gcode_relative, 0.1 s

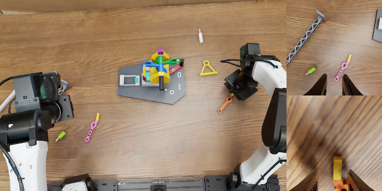R 334 -298 19, 2 0 -100, -85 -53 -2, 34. L 246 283 237, 44 6 -89, 14 -99 0, 19. Camera 34 27 900, 33 2 -94, -4 -100 -4

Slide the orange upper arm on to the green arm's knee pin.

T1 G91 G1 X0.0 Y0.5 Z0.0 A0.0 B0.0 C0.0 S34.6
T2 G91 G1 X0.0 Y0.0 Z0.0 A0.0 B0.0 C0.0 S18.0
